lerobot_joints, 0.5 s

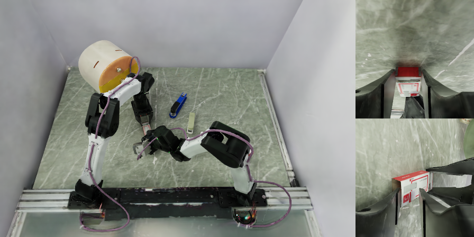R joints 59 115 50 35 0 -66, 288 98 24, 46 74 -50, 58 18 79, 25. L joints -24 135 110 -69 2 -40, 365 120 16, -8 -1 -100, 29 -96 -1, 34. Camera -186 4 948, 52 -4 -85, -2 -100 4
{"right_j1.pos": 58.5, "right_j2.pos": 115.4, "right_j3.pos": 50.2, "right_j4.pos": 35.2, "right_j5.pos": -0.1, "right_j6.pos": -66.2, "right_grip.pos": 29, "left_j1.pos": -23.7, "left_j2.pos": 134.9, "left_j3.pos": 110.1, "left_j4.pos": -69.5, "left_j5.pos": 1.6, "left_j6.pos": -40.3, "left_grip.pos": 39}

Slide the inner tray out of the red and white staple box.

{"right_j1.pos": 58.4, "right_j2.pos": 115.3, "right_j3.pos": 50.6, "right_j4.pos": 33.5, "right_j5.pos": -0.5, "right_j6.pos": -66.3, "right_grip.pos": 30, "left_j1.pos": -22.7, "left_j2.pos": 136.1, "left_j3.pos": 112.7, "left_j4.pos": -67.9, "left_j5.pos": -0.7, "left_j6.pos": -39.8, "left_grip.pos": 36}
